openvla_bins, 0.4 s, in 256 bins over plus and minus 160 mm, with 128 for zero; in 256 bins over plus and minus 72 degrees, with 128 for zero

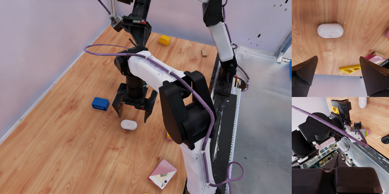R -21 -181 679, -25 97 0, 35 9 93, 0. L -47 69 708, -1 64 77, 97 19 -14, 90. Camera 700, 0 -61 -79

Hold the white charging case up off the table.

128 128 128 128 128 128 0 122 136 139 129 127 127 253
